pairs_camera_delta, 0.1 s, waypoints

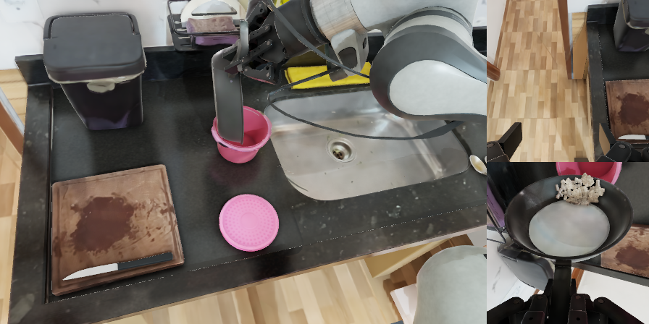R -17 -169 577, -73 19 65, 8 98 -20, 21. L -461 4 314, -25 12 96, 96 -12 26, 88. Camera 864, 13 -55 -83

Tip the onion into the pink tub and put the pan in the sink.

R: position x=+17 y=-3 z=+2 rotation rx=-0.7 ry=-3.4 rz=+4.9 grip=-21
